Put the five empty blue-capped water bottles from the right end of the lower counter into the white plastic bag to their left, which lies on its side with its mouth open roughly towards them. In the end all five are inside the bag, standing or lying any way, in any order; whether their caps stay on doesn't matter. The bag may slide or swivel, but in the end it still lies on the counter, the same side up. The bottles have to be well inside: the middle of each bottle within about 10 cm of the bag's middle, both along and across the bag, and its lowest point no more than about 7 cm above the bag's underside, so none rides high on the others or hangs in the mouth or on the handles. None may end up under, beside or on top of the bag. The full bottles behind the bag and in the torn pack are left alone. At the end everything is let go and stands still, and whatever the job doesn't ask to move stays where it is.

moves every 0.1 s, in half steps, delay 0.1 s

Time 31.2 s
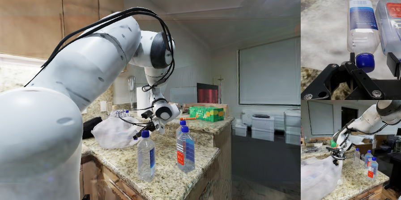C502 R471567460420556520523499597056e495457355

R499498496
R499498496
R499498497
hold
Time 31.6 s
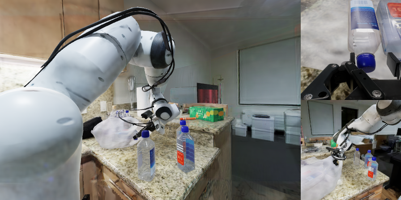C502 R471567459419556519523500597056e495457354

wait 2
R511492497
R521486494
R538472485498500493500
R556460476499500489500
R575440455498496472500
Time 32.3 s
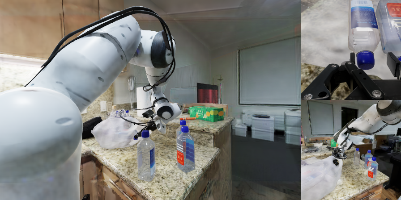C502 R474565459420557519522499597056e495456353

R587424437498492460500
R593412418497490444500
R590406402496488434500
R584408392494488427500
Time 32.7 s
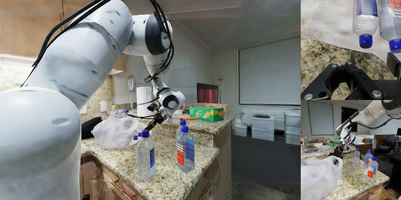C502 R490554451434574514515495599056e489446346

R580414387496486421500
R577422388499486418500
R577428390501486416500
R574430391501486416500
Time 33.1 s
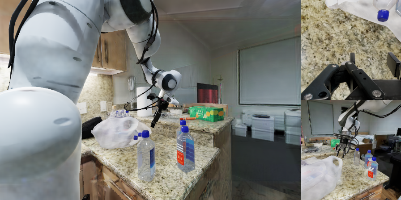C502 R503542438461592507505494600056e476434335

R576430392501486416500
R576432392503484417500
R577432394505482418500
R576440398504482420500
